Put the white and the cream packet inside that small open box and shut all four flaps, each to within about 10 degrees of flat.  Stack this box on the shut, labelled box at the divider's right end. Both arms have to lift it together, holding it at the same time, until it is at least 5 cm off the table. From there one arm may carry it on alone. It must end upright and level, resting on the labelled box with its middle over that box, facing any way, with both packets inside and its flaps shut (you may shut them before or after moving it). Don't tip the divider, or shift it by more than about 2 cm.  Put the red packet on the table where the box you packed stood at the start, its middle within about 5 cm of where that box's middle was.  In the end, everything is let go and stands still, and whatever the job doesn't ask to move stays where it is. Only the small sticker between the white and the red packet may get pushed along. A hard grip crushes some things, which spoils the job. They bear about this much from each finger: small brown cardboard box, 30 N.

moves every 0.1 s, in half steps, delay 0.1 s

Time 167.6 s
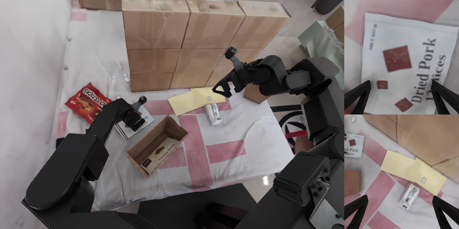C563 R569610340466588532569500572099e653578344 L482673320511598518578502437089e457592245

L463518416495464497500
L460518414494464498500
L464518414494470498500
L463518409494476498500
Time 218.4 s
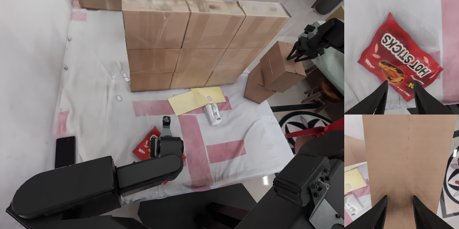C563 R664607384501599512599501488039e687537307 L518647282499598520600500503038e456588244

R508422506508502496500 L511492498
R507428497505502496500 L510492500
R502434494 L508492499
R500446497 L507494500
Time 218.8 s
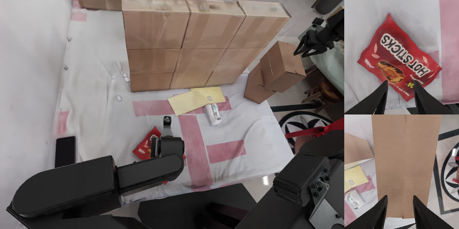C563 R665598384502599513599500487039e686534305 L519647282500598521600500502038e456587244

R499458492 L504496501
R496462488
R496464485
R497470483
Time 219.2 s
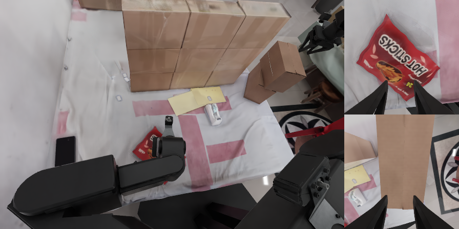C563 R665593382502599514599500486039e686531303 L519646283500598521600500500038e456587245

R497474483e494472481
R498472486e494472481
R502470487
R500476490
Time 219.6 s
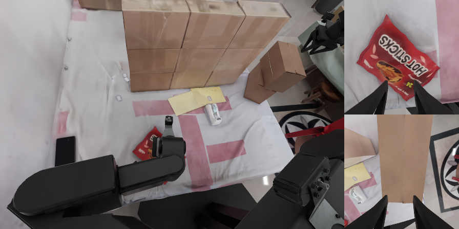C563 R664591380501599514599500486039e686528301 L519646283500598522600500500038e456587245

R499480492
R498482496
R500482497
R500480497
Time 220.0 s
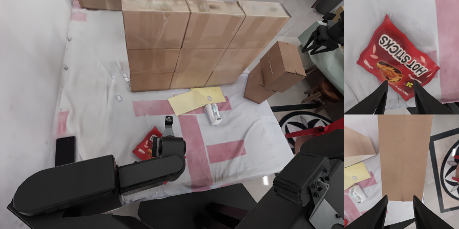C563 R664591379502599514599500487039e686528300 L519646283500598522600500500038e456587245

R500482497
R498486499
R498492499
R498496499
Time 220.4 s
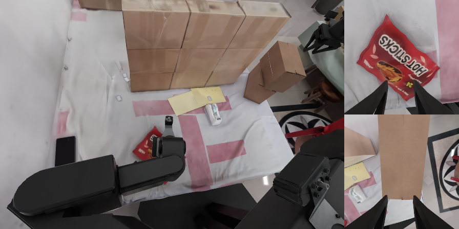C563 R664589379502599515599499487039e686527299 L519646283500598522600500500038e456587245

R500496500
hold
hold
hold
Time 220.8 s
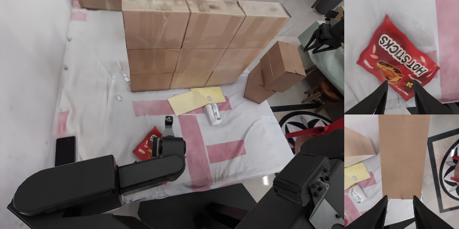C563 R664589379503599515599499487039e686527299 L519646282500598521600500500038e456587245

hold
hold
hold
hold
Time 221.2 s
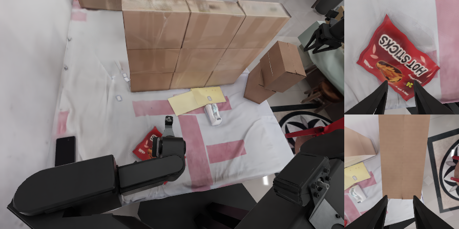C563 R664589379503599515599499487039e686527299 L519646282500598521600500500038e456587245

hold
hold
hold
hold
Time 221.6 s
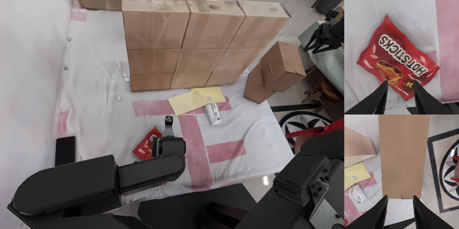C563 R664589379503599515599499487039e686527299 L519646282500598521600500500038e456587245

hold
hold
hold
hold
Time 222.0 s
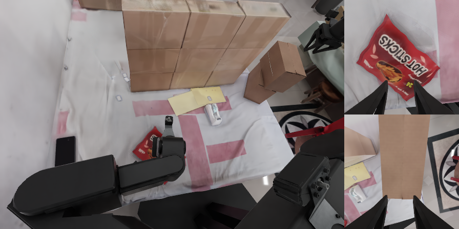C563 R664589379503599515599499487039e686527299 L519646282500598521600500500038e456587245

done
